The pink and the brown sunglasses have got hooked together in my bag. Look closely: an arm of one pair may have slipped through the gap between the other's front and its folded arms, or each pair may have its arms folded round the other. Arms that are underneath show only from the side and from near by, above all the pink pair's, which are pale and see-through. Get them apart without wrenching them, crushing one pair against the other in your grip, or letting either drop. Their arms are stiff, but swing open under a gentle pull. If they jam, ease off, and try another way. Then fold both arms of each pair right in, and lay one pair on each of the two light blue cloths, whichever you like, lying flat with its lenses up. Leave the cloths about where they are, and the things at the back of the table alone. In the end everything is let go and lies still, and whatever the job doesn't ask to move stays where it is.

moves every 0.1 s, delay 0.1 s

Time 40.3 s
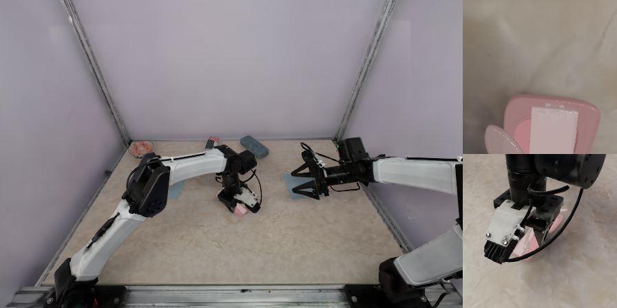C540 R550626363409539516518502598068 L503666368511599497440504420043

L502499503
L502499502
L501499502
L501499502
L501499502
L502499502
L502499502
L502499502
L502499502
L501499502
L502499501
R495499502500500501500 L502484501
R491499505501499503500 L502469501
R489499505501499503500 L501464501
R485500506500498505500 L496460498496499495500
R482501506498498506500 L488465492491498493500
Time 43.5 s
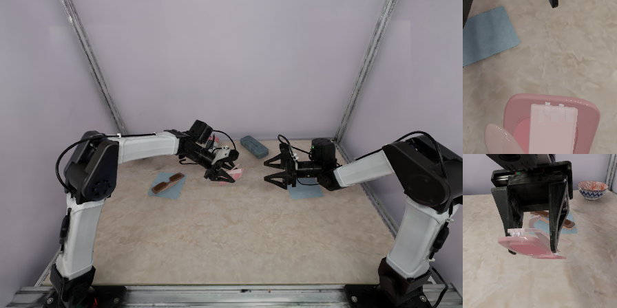C540 R528625376402513511511499599068 L503631377583554487476514404043

R479491506501496509500 L501439499489497468500
R479491506501496509500 L500438499490497468500
R480492506501496508500 L499439499491498470500
R482493504501496507500 L499441499492499472500
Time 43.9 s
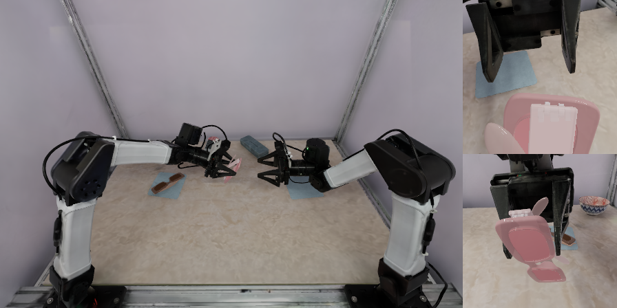C540 R523624378401506509509499600068 L504624379595530491488509401043

R485494503501497506500 L498443499494500476500
R489496500500498505500 L497453497497501482500
R491497500500498504500 L496461496497501486500
R491499500499498503500 L495470497496501488500
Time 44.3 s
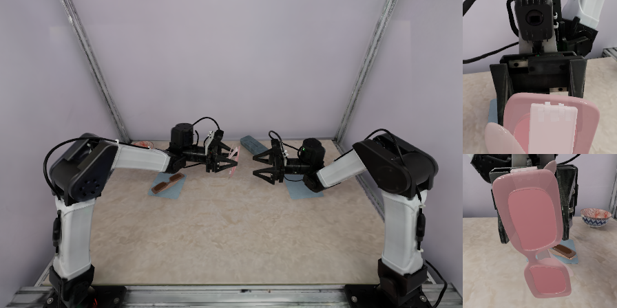C540 R519622380400501507507497600068 L505613380599509494493507400043

R490499502499498503500 L494475497495500489500
R489500502499498503500 L494479499494500490500
R489501501499498503500 L495484500493500491500
R491501500499498503500 L495490502494500493500
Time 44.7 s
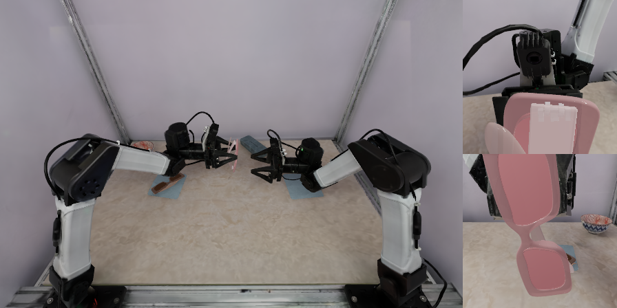C540 R517621381400498506506496600068 L505606380600497494494507400043

R493501499 L496497502494500496500
R495501499 L496501502494499499500
R495501498 L496502502495499500500
R495502498 L497503502495500501500
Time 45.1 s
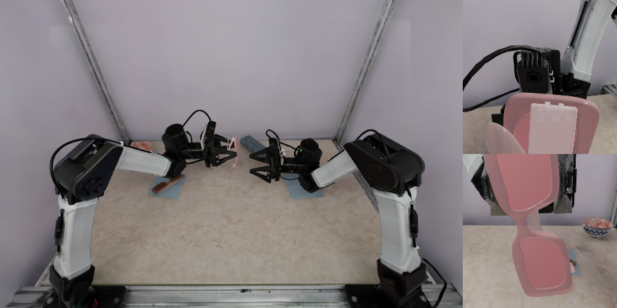C540 R516621381400496505505496600068 L504603380599491494494506400043

R496502499 L497503502495500502500
R498502500 L497503502496500502500
L498503502497500502500
L499503501497500501500
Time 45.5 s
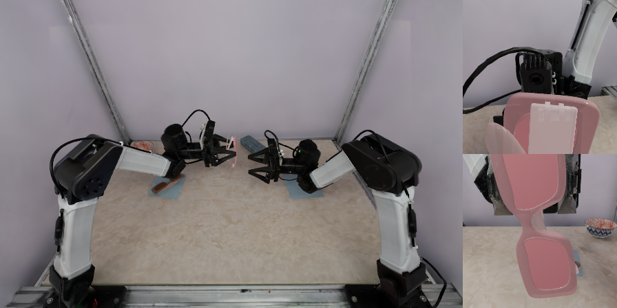C540 R515622381400496504504497600068 L504604380599491494495504400043

L500502500
hold
hold
hold
